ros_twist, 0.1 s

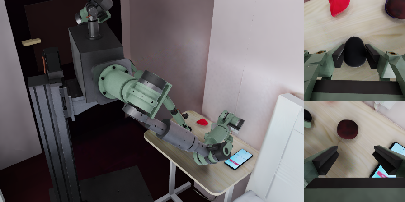R 647 -91 67, 25 40 -88, 84 -54 -1, 73. L 560 113 20, 49 -3 -87, -7 -100 0, 42. Base. Camera -182 -1265 1290, 29 77 -56, 94 -35 0

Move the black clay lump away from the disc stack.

right_twist: {linear: {x: 0.000, y: 0.000, z: 0.000}, angular: {x: 0.00, y: 0.00, z: 0.00}}
right_gripper: {position: 0.075}
left_twist: {linear: {x: -0.001, y: 0.002, z: -0.009}, angular: {x: 0.00, y: 0.00, z: 0.00}}
left_gripper: {position: 0.064}
cmd_vel: {linear: {x: 0.000, y: 0.000}, angular: {z: 0.00}}
